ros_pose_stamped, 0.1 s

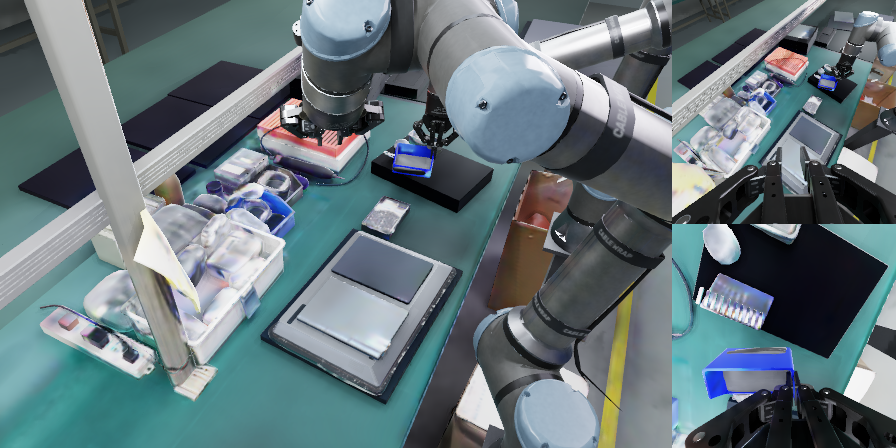R 415 -328 163, -3 17 -99, -98 -22 -1, 4. L 413 265 543, 33 -52 -78, -85 -53 -1, 26. Camera 108 835 936, 35 -67 -66, -89 -45 -1
right_pose: {position: {x: 0.4147, y: -0.3284, z: 0.1627}, orientation: {x: -0.777, y: 0.623, z: 0.066, w: 0.056}}
right_gripper: {position: 0.0043}
left_pose: {position: {x: 0.4125, y: 0.2653, z: 0.5426}, orientation: {x: 0.826, y: -0.459, z: 0.288, w: 0.157}}
left_gripper: {position: 0.0257}

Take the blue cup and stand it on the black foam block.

right_pose: {position: {x: 0.3454, y: -0.4327, z: 0.1530}, orientation: {x: -0.677, y: 0.731, z: 0.058, w: 0.062}}
right_gripper: {position: 0.0003}
left_pose: {position: {x: 0.4125, y: 0.2653, z: 0.5426}, orientation: {x: 0.826, y: -0.458, z: 0.287, w: 0.157}}
left_gripper: {position: 0.0259}
